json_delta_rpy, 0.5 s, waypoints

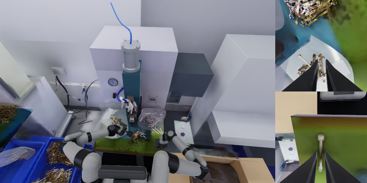R 340 -237 18, -1 1 -100, 4 100 1, 15. L 437 85 103, 25 -14 -96, -84 46 -28, 14. Camera -122 -59 1201, 69 2 -72, 3 -100 0

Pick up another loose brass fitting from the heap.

{"right": {"position": {"x": 4.0, "y": -1.1, "z": 48.4}, "rotation": {"roll": 0.0, "pitch": -0.5, "yaw": -0.5}, "grip": 0.17}, "left": {"position": {"x": 52.0, "y": 30.2, "z": -17.3}, "rotation": {"roll": 6.6, "pitch": 2.0, "yaw": 17.5}, "grip": 0.14}}
